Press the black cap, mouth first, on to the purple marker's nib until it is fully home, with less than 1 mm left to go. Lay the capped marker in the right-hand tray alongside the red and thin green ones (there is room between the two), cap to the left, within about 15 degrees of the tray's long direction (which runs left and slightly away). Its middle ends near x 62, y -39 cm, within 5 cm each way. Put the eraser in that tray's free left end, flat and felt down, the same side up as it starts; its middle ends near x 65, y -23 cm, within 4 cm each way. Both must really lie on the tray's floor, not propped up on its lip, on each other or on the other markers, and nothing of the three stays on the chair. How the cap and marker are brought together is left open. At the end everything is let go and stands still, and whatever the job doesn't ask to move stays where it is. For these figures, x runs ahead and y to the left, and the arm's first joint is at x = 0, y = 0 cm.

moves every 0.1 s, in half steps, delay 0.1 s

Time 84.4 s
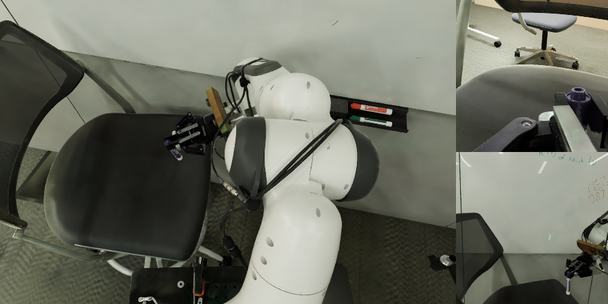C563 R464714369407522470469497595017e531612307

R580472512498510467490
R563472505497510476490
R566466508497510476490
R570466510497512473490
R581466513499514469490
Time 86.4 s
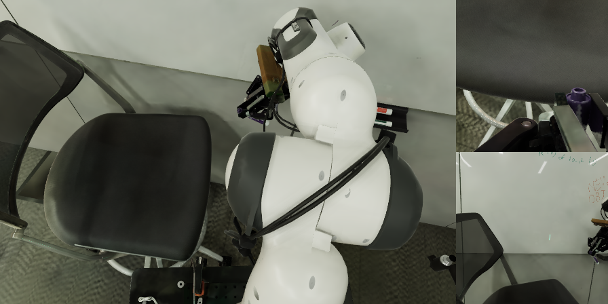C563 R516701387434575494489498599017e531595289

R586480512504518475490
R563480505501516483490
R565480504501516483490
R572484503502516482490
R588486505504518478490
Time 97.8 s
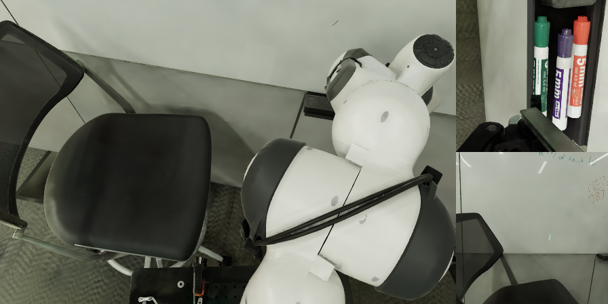C563 R609696389516593532518466592051e535591281

hold
hold
hold
hold
hold
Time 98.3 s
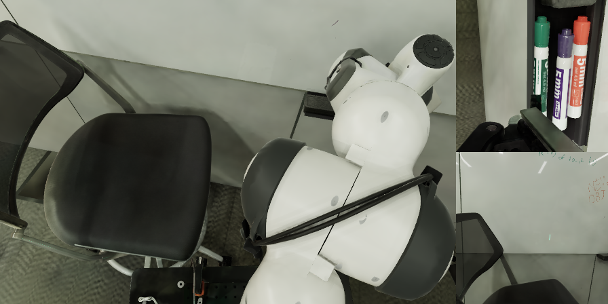C563 R609696389516593532518466592051e535591281

hold
hold
hold
hold
hold
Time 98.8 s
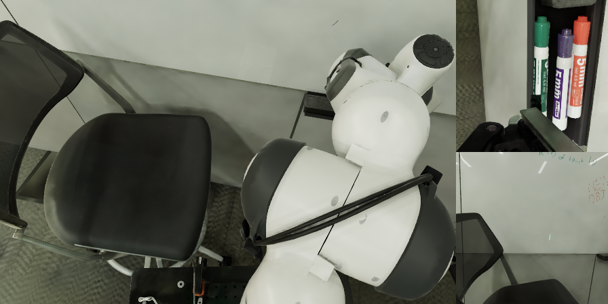C563 R609696389516594532518466592051e535591281

done
